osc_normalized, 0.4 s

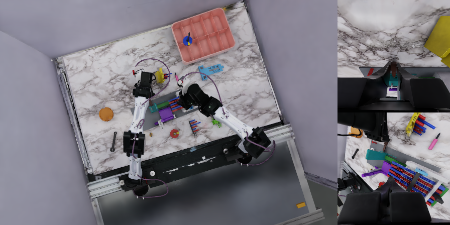R 335 -33 133, 41 62 -67, 44 -77 -45, 0. L 433 116 29, 25 3 -97, 9 -100 0, 16. Camera 228 49 1462, 5 -1 -100, -29 -96 0

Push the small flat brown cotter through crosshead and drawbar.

[-0.002, -0.001, -0.002, -0.002, 0.003, 0.000, 1.00, 0.000, 0.000, 0.003, 0.000, 0.000, 0.000, 1.00]
